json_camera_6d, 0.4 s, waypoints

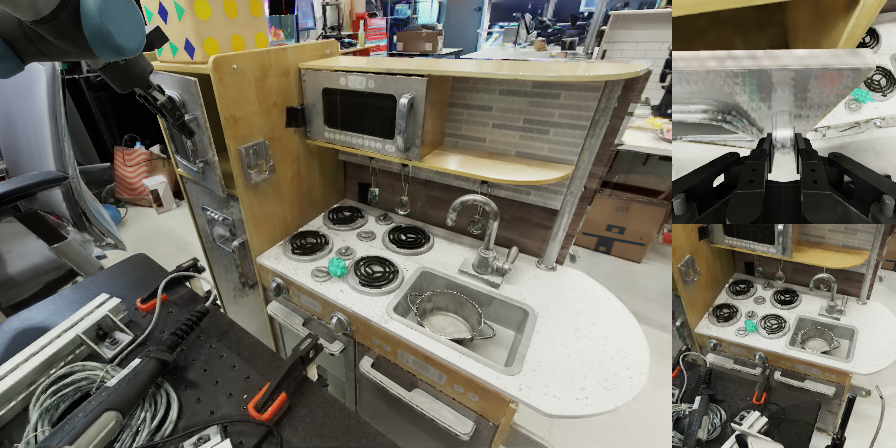R -301 -188 644, 39 56 73, 68 36 -64, 19. Camera 578, -5 -84 -54
{"arm": {"position": [-0.301, -0.188, 0.644], "rotation": [0.622, -0.745, 0.240, 0.680, 0.363, -0.637], "gripper": 0.019}}

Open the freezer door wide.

{"arm": {"position": [-0.320, -0.182, 0.635], "rotation": [0.680, -0.705, 0.198, 0.602, 0.385, -0.699], "gripper": 0.000}}
